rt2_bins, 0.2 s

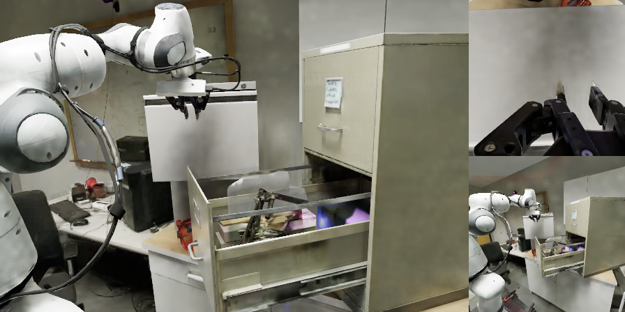R 596 108 582, 48 29 -83, -46 89 4, 32. Camera -173 -556 680, 81 54 -23, 54 -84 -5

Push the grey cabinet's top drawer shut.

0 135 132 128 128 128 127 162
